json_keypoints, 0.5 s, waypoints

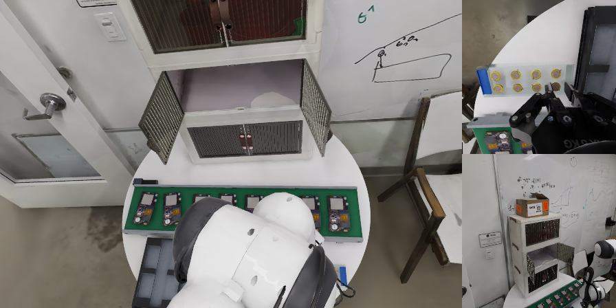R 422 -171 64, -1 1 -100, -5 100 1, 30. Camera 166 -185 1166, 50 20 -84, 14 -98 -15
{"arm": {"points": [423.2, -171.7, 183.6, 423.7, -196.2, 63.4, 421.2, -146.0, 63.7]}}

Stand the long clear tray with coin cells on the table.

{"arm": {"points": [426.7, -173.1, 172.9, 427.9, -197.9, 52.8, 425.2, -147.8, 52.9]}}
